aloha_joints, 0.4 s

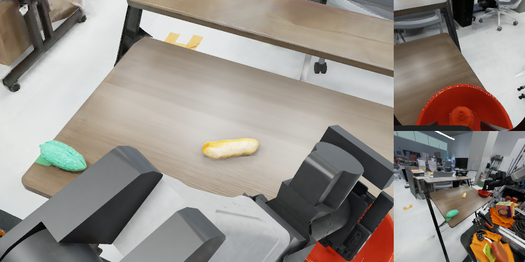R joints -21 127 74 21 0 0, 522 -198 84, 80 -30 -52, -36 -93 0, 61. Camera 98 -190 698, 58 31 -75, 47 -88 0
[-0.364, 2.208, 1.288, 0.372, -0.001, 0.001, 0.83]

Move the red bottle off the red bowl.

[-0.364, 2.285, 1.363, 0.360, 0.001, 0.002, 0.84]
